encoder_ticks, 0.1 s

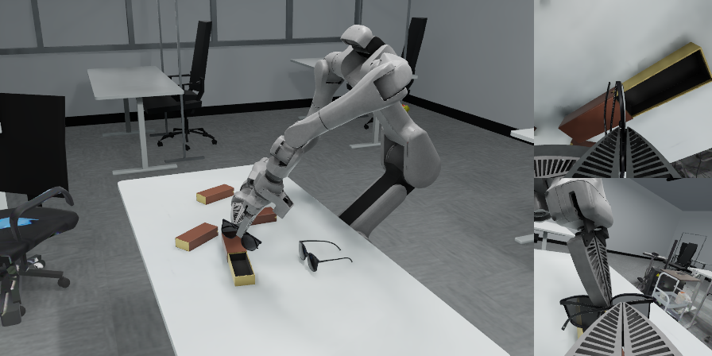R joints -44 -19 -39 -88 0 6 20, 534 167 124, 55 82 -18, 82 -49 28, 0. L joints -62 65 141 -108 93 -29 6, 530 213 112, 32 -36 -87, 69 72 -5, 5. Camera 983 1685 861, -32 -88 -34, -94 35 0
1547,1828,1609,1050,2043,2112,2275,0,1342,2786,3653,823,3109,1722,2119,5

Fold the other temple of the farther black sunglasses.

1533,1812,1616,1020,2045,2112,2274,0,1342,2786,3653,821,3110,1722,2121,0
